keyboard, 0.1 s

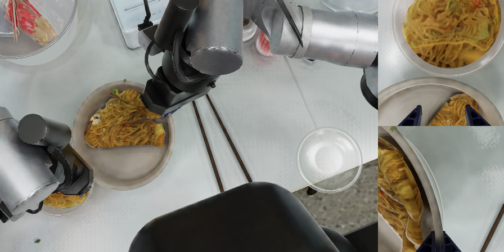R -40 935 195, -32 93 -17, 80 36 48, 7. L -191 934 109, 6 100 7, -70 -1 71, 41. Camera 1063, 0 98 18, 100 0 0

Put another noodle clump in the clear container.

R> x7 L> d8 r2 w4 i1 e4 l1 x6
